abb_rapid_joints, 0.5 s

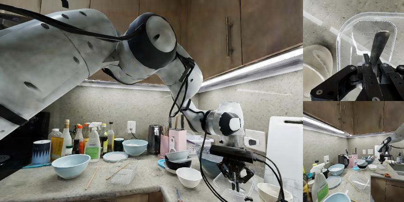R joints -30 44 -7 -84 5 132 -13, 600 -427 72, 3 -6 -100, 40 91 -4, 11. Camera -23 -292 374, 93 37 8, 37 -93 3
MoveAbsJ [-29.8,43.8,-6.7,-84.2,5.0,131.9,-13.3], vmax, fine, tool0;
g_MoveTo 11.0;

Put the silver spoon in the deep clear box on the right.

MoveAbsJ [-31.0,44.5,-5.4,-82.7,7.7,131.4,-16.4], vmax, fine, tool0;
g_MoveTo 0.2;
